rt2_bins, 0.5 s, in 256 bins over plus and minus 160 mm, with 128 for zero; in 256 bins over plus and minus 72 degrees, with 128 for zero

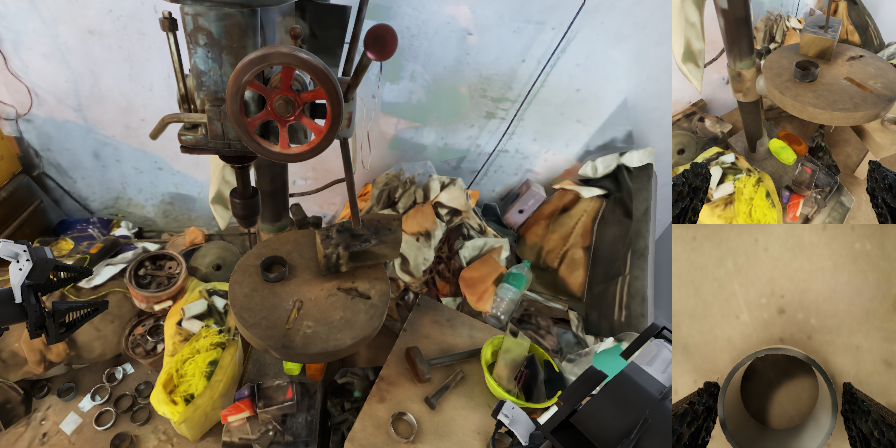R 184 -456 -251, 34 30 -89, 65 -76 -1, 73. L 361 335 131, 55 -78 -31, -82 -58 2, 94. Camera -80 -4 623, 77 -12 -63, -11 -99 6

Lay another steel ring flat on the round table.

0 135 115 141 122 125 127 144 128 128 128 128 128 128 0
